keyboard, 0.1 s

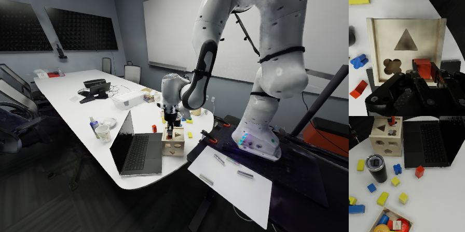R -14 461 514, 0 100 1, -2 1 -100, 29. Camera 628, 1 54 84, 100 -2 0

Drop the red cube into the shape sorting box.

> f1 x28
